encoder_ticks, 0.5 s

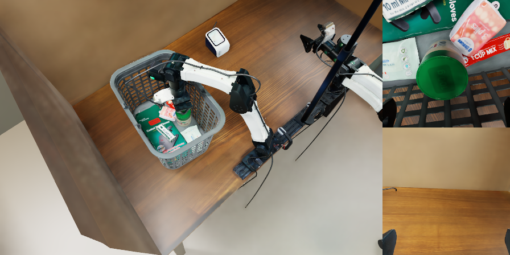R joints -4 2 0 2 5 -6, 245 -286 192, 99 -17 -1, -17 -98 12, 101. L joints 26 118 116 -88 1 -45, 350 421 172, 1 -2 -100, 94 -33 1, 91. Camera -178 797 1194, 36 -30 -89, -65 -76 -1
1999,2075,2049,2065,2104,1976,101,2348,3389,3363,1045,2056,1536,91

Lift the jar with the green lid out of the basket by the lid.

1999,2075,2049,2065,2104,1976,101,2346,3391,3356,1043,2046,1529,90
